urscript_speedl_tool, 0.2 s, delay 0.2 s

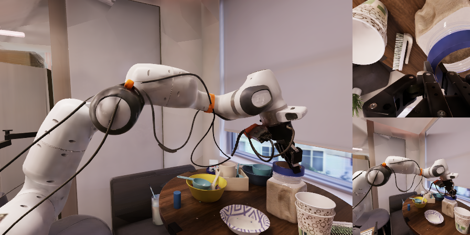R 394 210 593, 35 94 -3, 8 0 100, 12. Camera 392, 0 6 100, 100 1 0

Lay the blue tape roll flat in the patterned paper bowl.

speedl(in_tool([0.033, -0.034, -0.109, 0.00, 0.00, 0.00]), a=5)
rq_move(255)
